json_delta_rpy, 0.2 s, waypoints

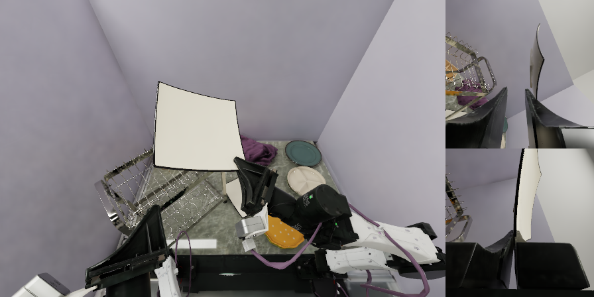R 140 45 554, 42 86 30, -9 -29 95, 5. L 16 216 574, 93 27 27, -10 -52 85, 28. Camera -101 72 880, 67 2 -74, 0 -100 -3

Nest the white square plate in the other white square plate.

{"right": {"position": {"x": 12.4, "y": -14.5, "z": -10.6}, "rotation": {"roll": -2.5, "pitch": 12.1, "yaw": -6.1}, "grip": 0.00}, "left": {"position": {"x": 3.8, "y": 8.6, "z": 1.4}, "rotation": {"roll": 3.0, "pitch": 1.6, "yaw": 2.9}, "grip": 0.31}}
